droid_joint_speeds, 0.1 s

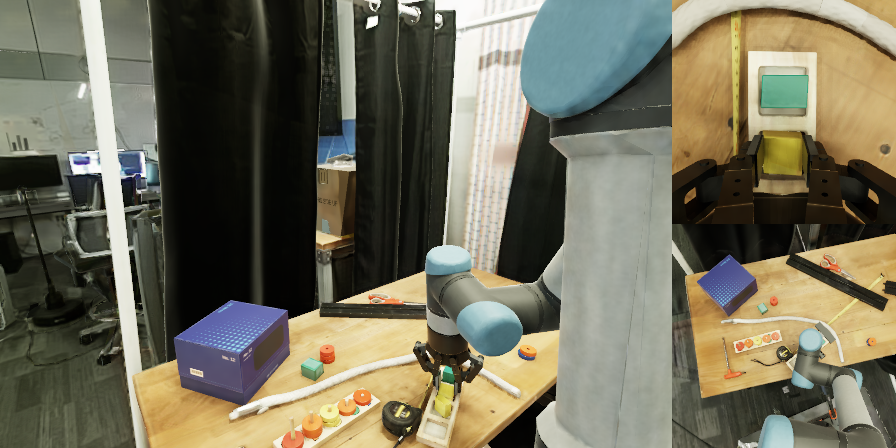R joints -214 -85 145 -159 -97 36, 364 -116 35, 5 -18 -98, -94 -33 1, 28. Camera 53 473 536, 71 -66 -25, -69 -73 -3

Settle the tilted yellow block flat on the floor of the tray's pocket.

[0.00, 0.02, 0.02, -0.08, -0.01, 0.00, 0.99]
